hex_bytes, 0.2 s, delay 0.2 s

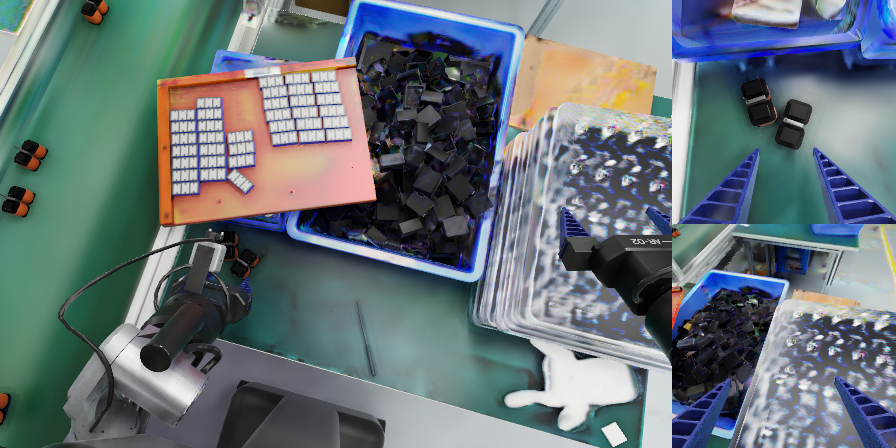R 335 509 144, 1 60 80, 100 -1 0, 103. L -188 766 98, 13 83 54, 97 1 -24, 54. Camera 820, 0 97 25, 100 0 0

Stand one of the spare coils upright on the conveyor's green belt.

80080080080080080000081881B86B803805811797
